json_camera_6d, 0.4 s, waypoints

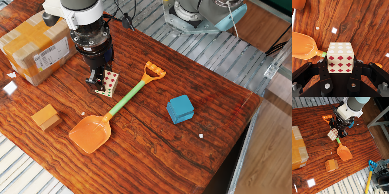R -121 -50 748, 4 50 86, 27 -84 47, 56. Camera 745, 4 -48 -87
{"arm": {"position": [-0.121, -0.050, 0.748], "rotation": [-0.962, -0.216, 0.168, 0.271, -0.838, 0.474], "gripper": 0.056}}

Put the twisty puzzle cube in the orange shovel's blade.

{"arm": {"position": [-0.142, 0.029, 0.704], "rotation": [-0.826, 0.395, -0.402, -0.544, -0.745, 0.386], "gripper": 0.016}}
